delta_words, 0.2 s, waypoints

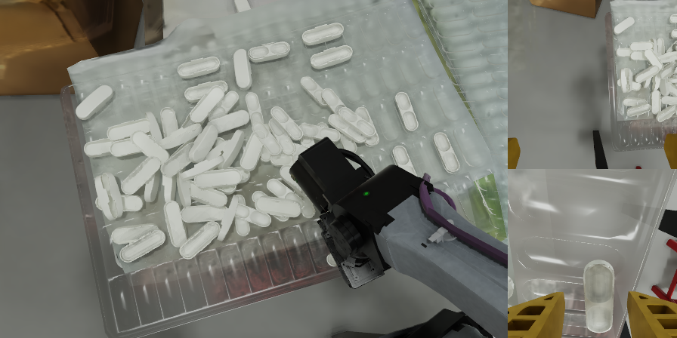R 134 687 97, 10 100 1, 41 -3 -91, 39. L -294 398 90, -10 89 45, 97 -1 24, 93. Camera 783, 0 96 30, 100 0 0

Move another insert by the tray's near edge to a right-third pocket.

R left 3 down 1 near 4 tipnear 1 tipleft 1 open 1 L right 0
